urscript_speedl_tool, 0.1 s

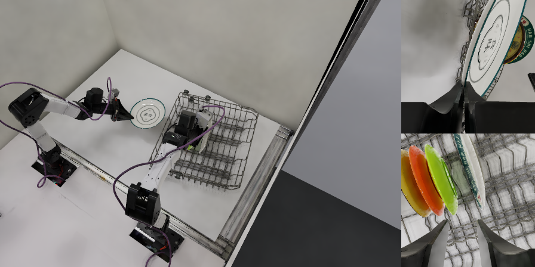R -17 1040 637, 36 68 64, 80 12 -59, 33. L -342 1151 816, 88 43 20, 42 -90 8, 3. Camera 1257, 0 85 53, 100 0 0

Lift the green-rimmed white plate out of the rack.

speedl(in_tool([-0.039, -0.005, 0.024, -0.20, 0.18, -0.31]), a=5) # right
rq_move(155) # right
speedl(in_tool([0.071, -0.103, -0.071, 0.18, -0.03, 0.14]), a=5) # left
rq_move(255) # left
